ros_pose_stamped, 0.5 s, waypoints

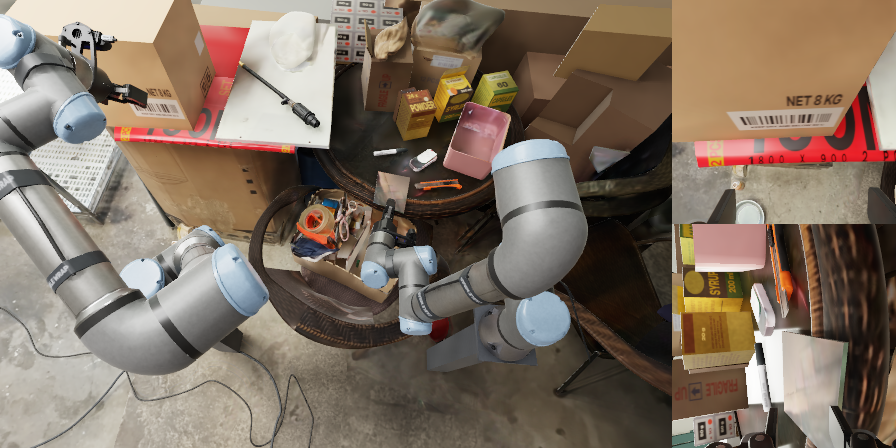R 368 -139 53, 91 -17 -37, -37 7 -93, 39. L 368 534 438, 48 1 -88, -1 -100 -2, 88. Camera -222 11 1081, 44 2 -90, 8 -100 2
right_pose: {position: {x: 0.3675, y: -0.1390, z: 0.0527}, orientation: {x: -0.529, y: 0.639, z: -0.431, w: 0.356}}
right_gripper: {position: 0.0391}
left_pose: {position: {x: 0.3679, y: 0.5343, z: 0.4381}, orientation: {x: -0.969, y: 0.009, z: -0.247, w: 0.006}}
left_gripper: {position: 0.0876}

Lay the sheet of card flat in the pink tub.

right_pose: {position: {x: 0.3836, y: -0.1409, z: 0.0260}, orientation: {x: -0.496, y: 0.595, z: -0.482, w: 0.408}}
right_gripper: {position: 0.0394}
